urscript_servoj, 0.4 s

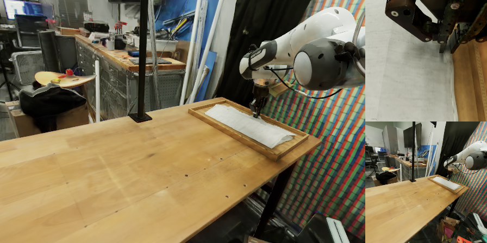R joints -27 61 -20 -57 12 121 -44, 627 -514 38, 0 -15 -99, 4 -99 15, 9. Camera 144 380 419, 68 -59 -44, -61 -78 11
servoj([-0.4629, 1.0581, -0.3445, -0.9876, 0.2065, 2.1180, -0.7601])
rq_move(228)

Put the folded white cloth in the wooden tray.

servoj([-0.4629, 1.0614, -0.3431, -0.9816, 0.2065, 2.1165, -0.7601])
rq_move(254)
